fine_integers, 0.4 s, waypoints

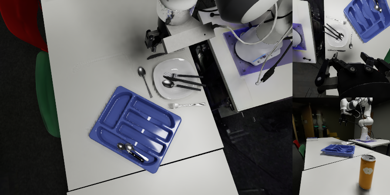R 478 3 305, 0 0 -100, 99 10 0, 86. Camera 626 272 817, -7 -21 -97, -96 26 1
47841,306,30474,-21010,-23345,-1,8620

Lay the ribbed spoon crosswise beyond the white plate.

48065,416,30517,-20991,-23366,97,8620
